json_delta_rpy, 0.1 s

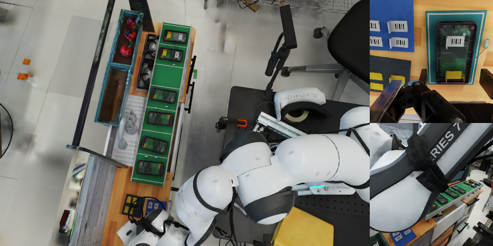R 601 384 60, 17 1 -99, -13 99 -1, 72. Camera 455 201 1291, 5 -24 -97, -98 -19 0

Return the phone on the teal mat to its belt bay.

{"arm": {"position": {"x": 0.1, "y": -0.1, "z": -1.4}, "grip": 0.98}}
